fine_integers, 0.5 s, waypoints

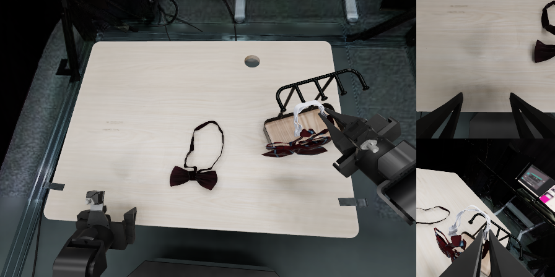R 484 -223 267, 81 53 -27, 59 -66 48, 9. L 324 200 44, 64 1 -76, 2 -100 0, 73. Camera 268 -65 666, 38 9 -92, 8 -99 -7
48382,-22319,26684,-21130,-12886,-18772,881,32361,20046,4415,-29416,-221,-10749,7343

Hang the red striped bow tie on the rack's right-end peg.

51310,-35678,22688,-19532,-13571,-20888,0,32349,20060,4401,-29431,-233,-10729,7349
